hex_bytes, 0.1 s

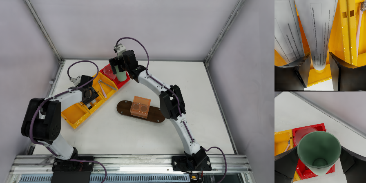R -108 711 680, -58 36 73, 79 1 62, 90. L -269 825 491, -21 83 53, 78 -19 60, 40. Camera 862, 2 83 55, 100 -3 0

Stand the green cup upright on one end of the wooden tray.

7F37FF8058008008000008008008008008008008F2
